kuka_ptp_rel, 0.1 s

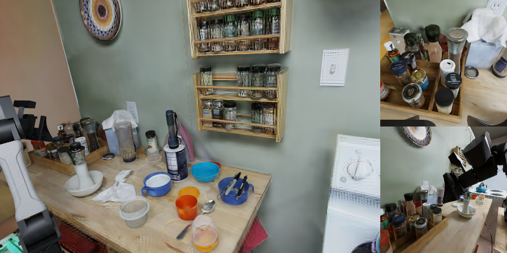R joints 72 117 106 -38 48 41, 259 448 192, 85 19 -50, 21 -98 0, 74. Camera -158 -602 548, 77 53 -36, 54 -84 -9

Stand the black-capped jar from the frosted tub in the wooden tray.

END
